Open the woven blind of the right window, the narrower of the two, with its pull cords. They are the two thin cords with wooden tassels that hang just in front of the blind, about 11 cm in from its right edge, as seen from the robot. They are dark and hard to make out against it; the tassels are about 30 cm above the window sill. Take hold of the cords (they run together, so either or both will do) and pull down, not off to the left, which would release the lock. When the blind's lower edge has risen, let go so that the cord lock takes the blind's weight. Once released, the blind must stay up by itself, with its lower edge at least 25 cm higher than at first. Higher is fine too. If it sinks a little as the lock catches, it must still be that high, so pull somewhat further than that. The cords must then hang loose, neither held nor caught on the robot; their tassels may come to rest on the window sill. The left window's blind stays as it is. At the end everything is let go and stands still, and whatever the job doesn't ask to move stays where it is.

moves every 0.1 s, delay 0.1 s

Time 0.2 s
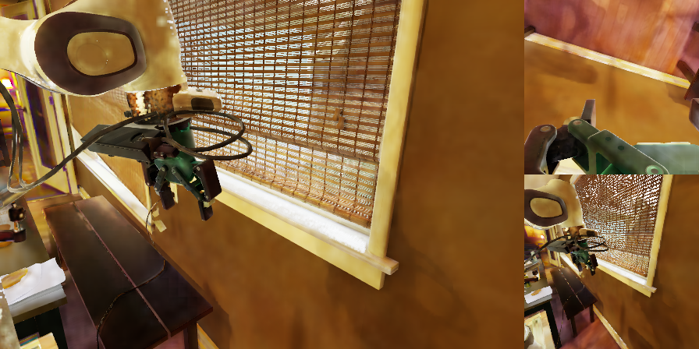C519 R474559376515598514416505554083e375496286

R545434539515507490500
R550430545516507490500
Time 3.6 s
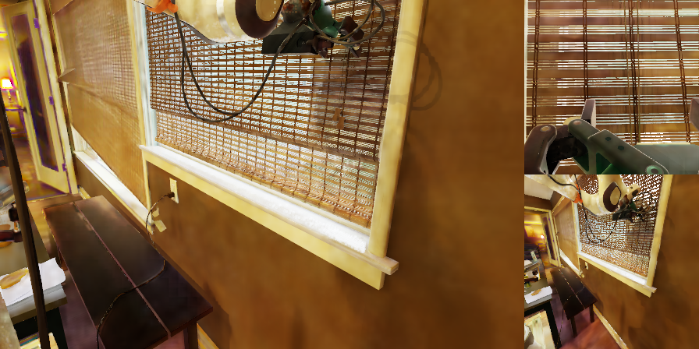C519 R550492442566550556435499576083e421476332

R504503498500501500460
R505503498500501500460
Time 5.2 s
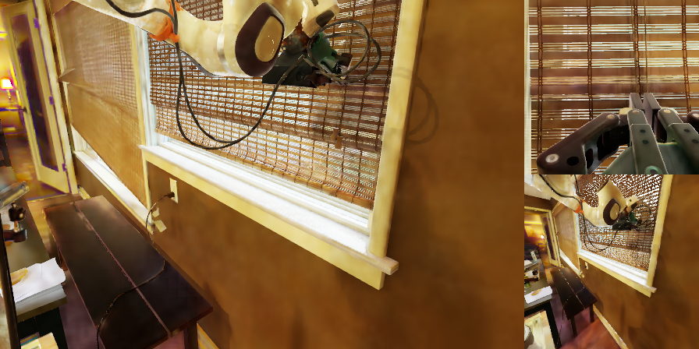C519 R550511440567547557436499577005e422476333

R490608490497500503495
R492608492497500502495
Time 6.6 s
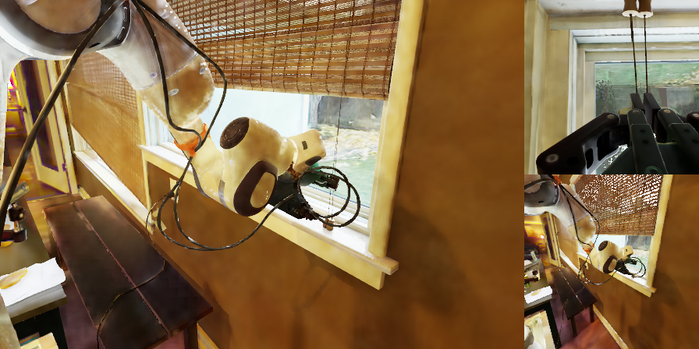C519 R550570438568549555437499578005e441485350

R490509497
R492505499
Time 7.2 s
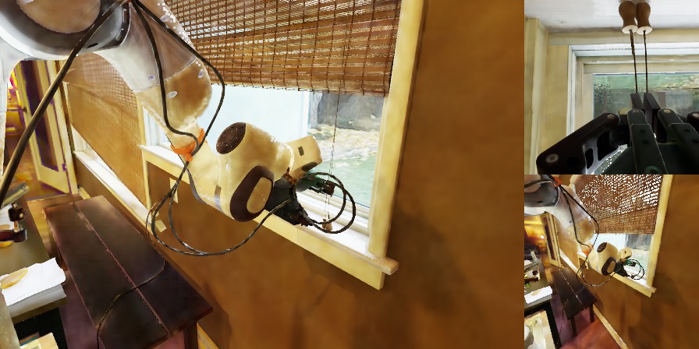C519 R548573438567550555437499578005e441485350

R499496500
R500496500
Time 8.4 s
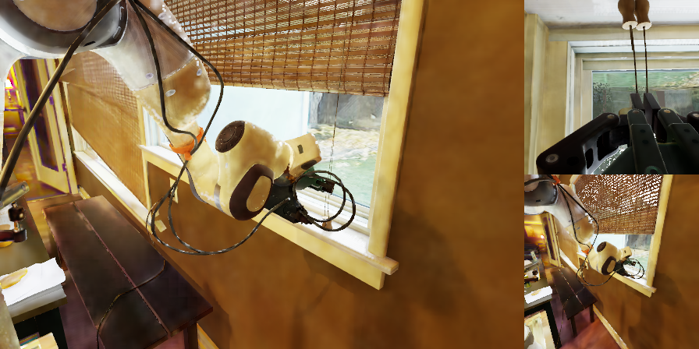C519 R548572438567550555437499577005e441484350

R499501499500500501540
R494501495500500500540
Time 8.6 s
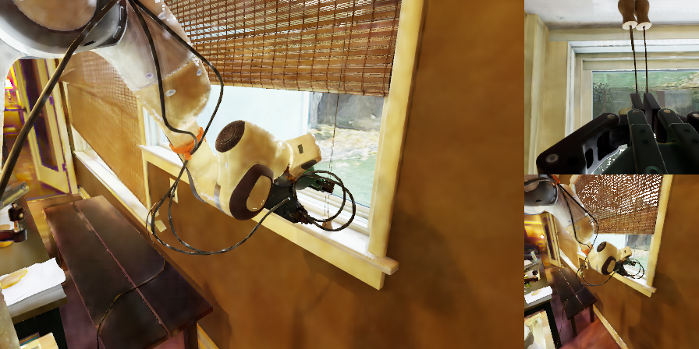C519 R547573437566551555437499577017e441484350

R491497491501500499540
R480491483501500499540
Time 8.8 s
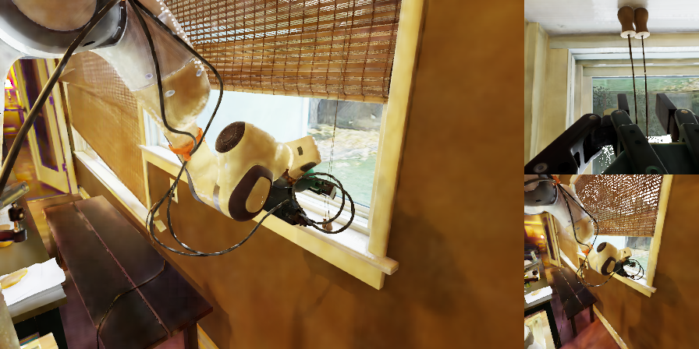C519 R546575437566552554437499577041e440484349

R471486475502500498540
R464479469502500498530
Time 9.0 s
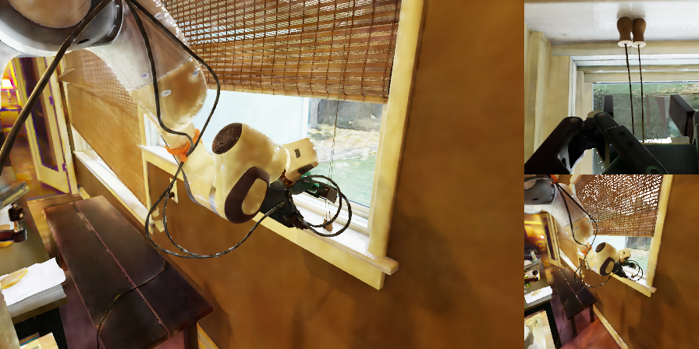C519 R543575434565553554437499577065e438483347

R459475466502500497518
R464474470502500497506
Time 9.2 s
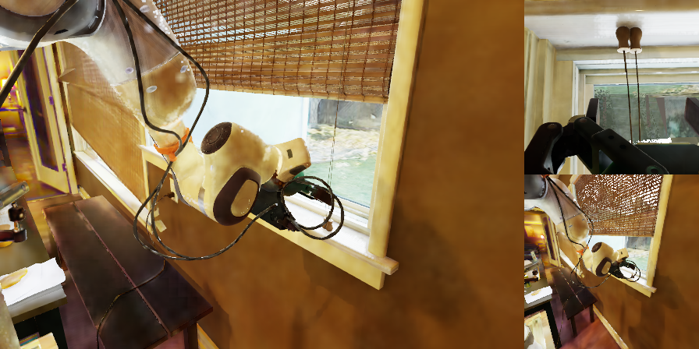C519 R538574430565553554437498577083e434480344

R470474474502500496500
R482478483502500496500
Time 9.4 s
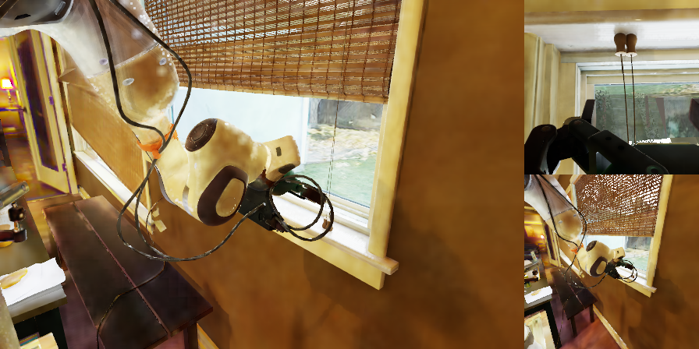C519 R532571426565553555436498577083e429478339

R492483491502500496500
R500487497501500497500
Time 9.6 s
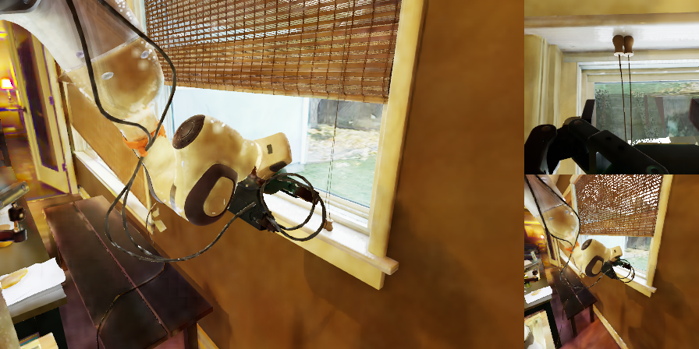C519 R529570423565553555436498577083e427477337

R504489500501500497500
R506489501501500497500
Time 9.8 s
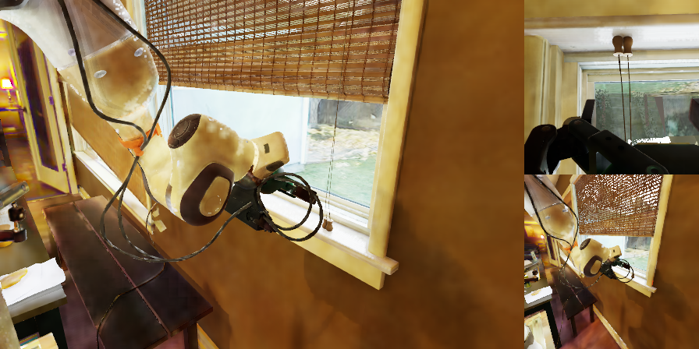C519 R529570423565553555436498577083e426477336

R506489501501500497500
R506489501501500497500
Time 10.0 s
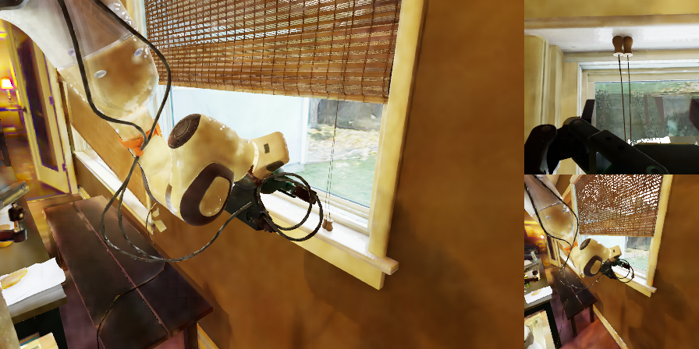C519 R529570423565553555436498577083e426477336

R505490501501500497500
R504493501
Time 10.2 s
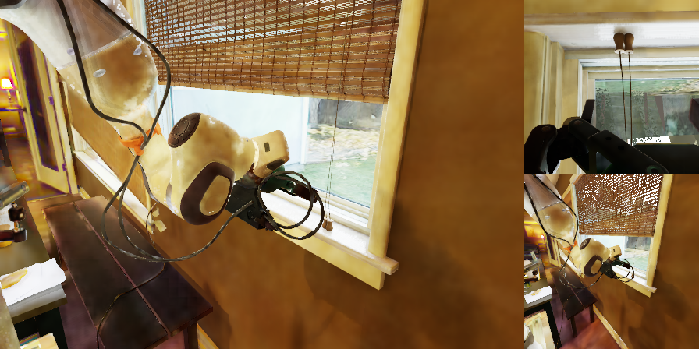C519 R530568423566552555436499577083e426477336

R503497501
hold
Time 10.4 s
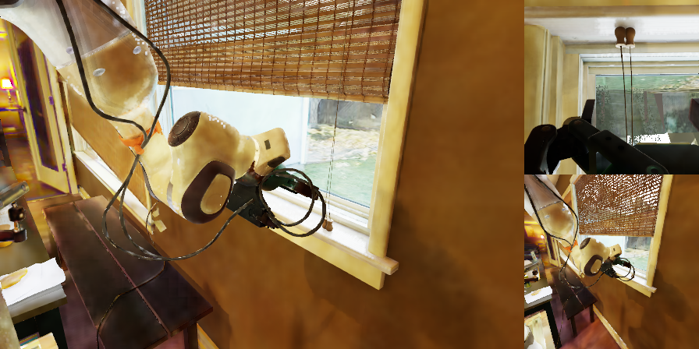C519 R530567423566551555436499577083e426477335

hold
hold
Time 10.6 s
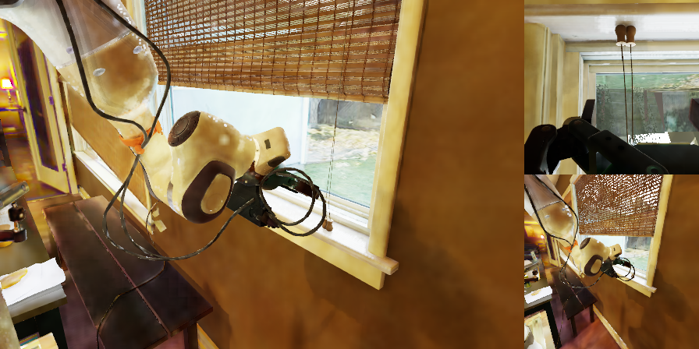C519 R530567423566550556436499577083e426477335

hold
R500502501
R500502501
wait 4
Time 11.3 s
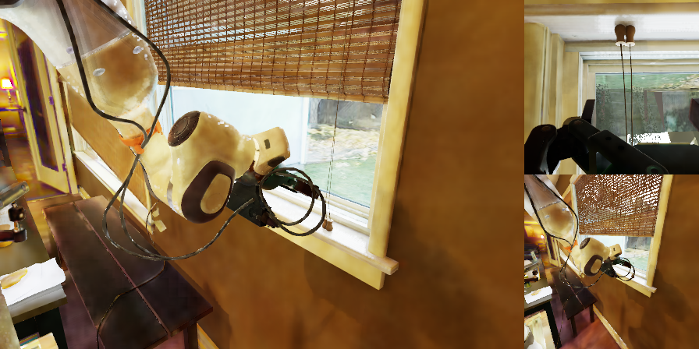C519 R530567423566550556436499577083e426477335

hold
hold
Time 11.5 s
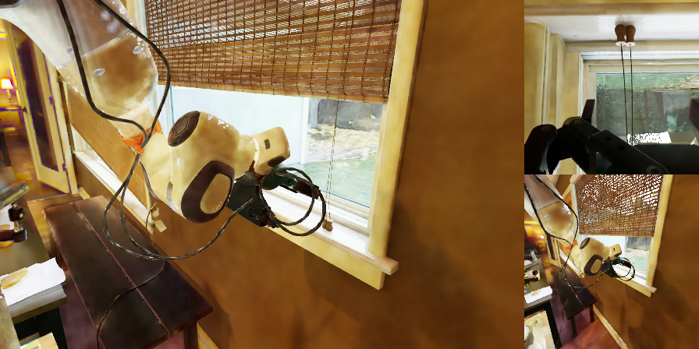C519 R530567423566550555436499577083e426477336

hold
hold
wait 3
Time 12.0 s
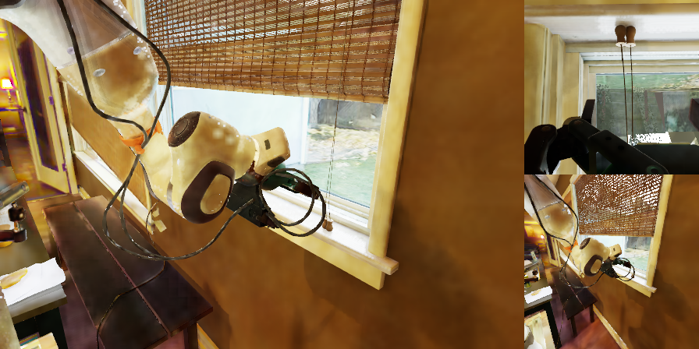C519 R530567423566550555436499577083e426477336

hold
hold
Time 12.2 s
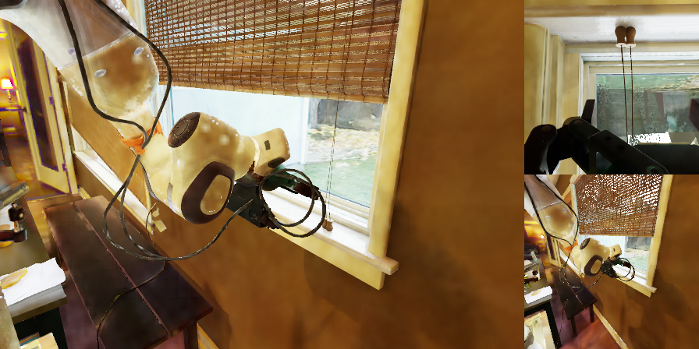C519 R530567423566550555436499577083e426477336

hold
hold
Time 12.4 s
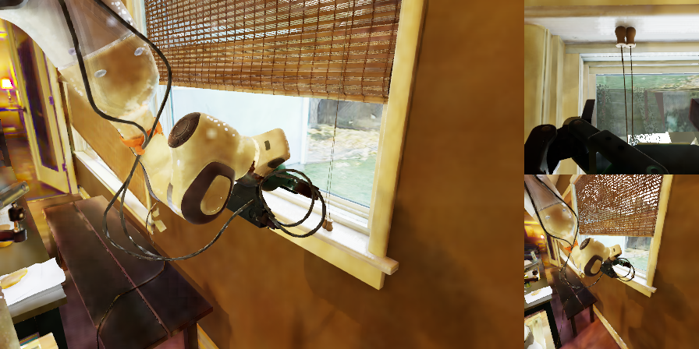C519 R530567423566550555436499577083e426477336

done
